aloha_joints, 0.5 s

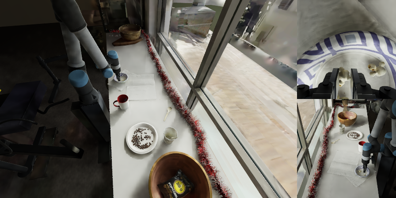R joints -164 -75 152 -169 -84 -162, 248 235 33, 0 11 -99, 5 99 11, 14. Camera 319 -729 836, 15 62 -77, 97 -23 0
[-2.868, -1.312, 2.661, -2.948, -1.470, -2.820, 0.17]

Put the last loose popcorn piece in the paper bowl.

[-2.872, -1.312, 2.661, -2.948, -1.470, -2.823, 0.27]
